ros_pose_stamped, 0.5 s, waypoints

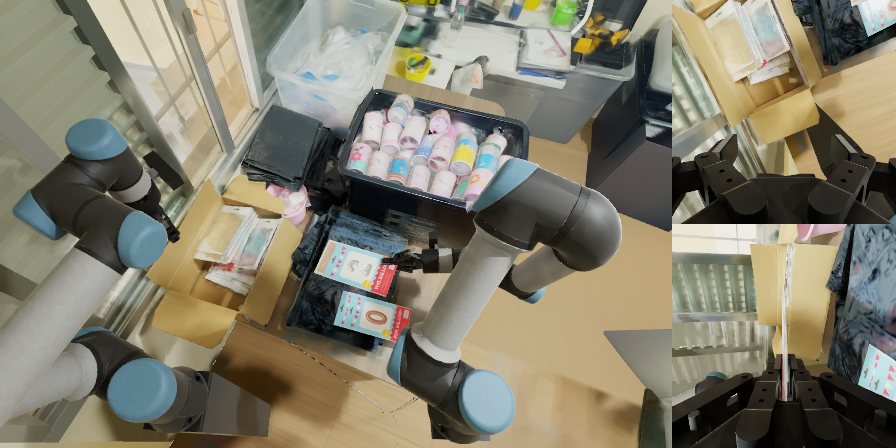R 412 -195 270, 4 97 -22, -1 -22 -97, 5. L 327 352 620, 1 2 -100, -66 -75 -2, 85. Camera -81 -48 1362, 50 1 -87, 3 -100 0
right_pose: {position: {x: 0.4124, y: -0.1950, z: 0.2697}, orientation: {x: -0.782, y: 0.015, z: -0.013, w: 0.623}}
right_gripper: {position: 0.0055}
left_pose: {position: {x: 0.3265, y: 0.3515, z: 0.6202}, orientation: {x: -0.935, y: 0.353, z: -0.003, w: 0.009}}
left_gripper: {position: 0.0849}

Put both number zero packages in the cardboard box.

right_pose: {position: {x: 0.3891, y: -0.1420, z: 0.3052}, orientation: {x: -0.779, y: 0.022, z: -0.016, w: 0.626}}
right_gripper: {position: 0.0000}
left_pose: {position: {x: 0.3265, y: 0.3516, z: 0.6204}, orientation: {x: -0.936, y: 0.353, z: -0.003, w: 0.009}}
